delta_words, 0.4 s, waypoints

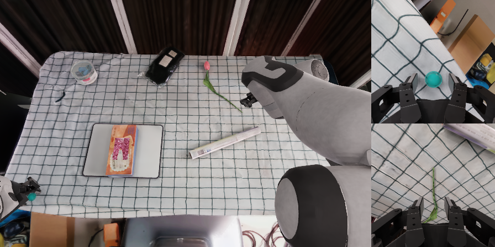R 245 751 448, -30 91 30, -72 0 -70, 35. L -563 845 88, -1 100 0, -70 0 -71, 50. Camera 865, 0 91 41, 100 0 0

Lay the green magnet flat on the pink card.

R tipaway 0 open 1 L right 0 tipaway 0 close 44
